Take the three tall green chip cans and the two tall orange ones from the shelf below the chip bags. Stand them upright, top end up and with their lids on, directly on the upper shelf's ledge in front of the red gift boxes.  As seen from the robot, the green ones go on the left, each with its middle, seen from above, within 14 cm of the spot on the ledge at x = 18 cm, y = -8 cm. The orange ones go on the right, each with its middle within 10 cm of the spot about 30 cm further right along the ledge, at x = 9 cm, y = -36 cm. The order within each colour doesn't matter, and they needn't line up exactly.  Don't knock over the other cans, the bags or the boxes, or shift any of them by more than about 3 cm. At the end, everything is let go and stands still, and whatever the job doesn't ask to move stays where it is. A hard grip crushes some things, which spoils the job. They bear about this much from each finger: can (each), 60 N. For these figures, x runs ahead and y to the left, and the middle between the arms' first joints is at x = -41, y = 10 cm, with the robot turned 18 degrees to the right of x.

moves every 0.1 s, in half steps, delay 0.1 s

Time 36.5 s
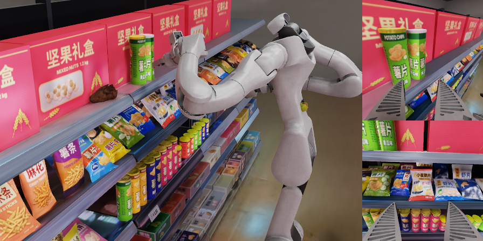C520 R530656756413533537538496593119e674618676 L480604711459539583590501544082e512589561

L510564492501488502500
L518580491501486502500
L515556494500492500500
L510556494501494497500
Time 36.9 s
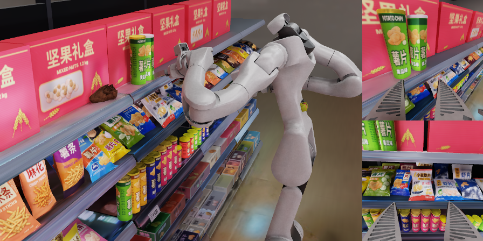C520 R530656756413533537538496593119e674618676 L482615709452537580586502551082e515595559

L498564490503490501500
L502584488502488499500
L503560492501492497500e517548500
L503556492501492497500e522550500
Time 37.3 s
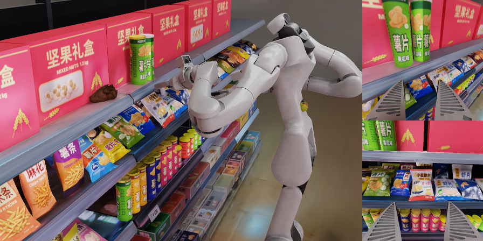C520 R530656756413533537538496593119e674618676 L482627708447535577583502556082e518602559

L498568490503490501500
L502584488502490499500
L505560491501494497500
L499558487502492499500e532546498
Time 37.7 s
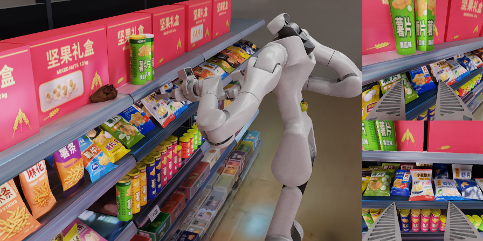C520 R530656756413533537538496593119e674618676 L481638706442533574579502561082e522612559

L494566485503488501500e542556498
L501588482503488497500
L499558487501492497500
L496558484501492497500
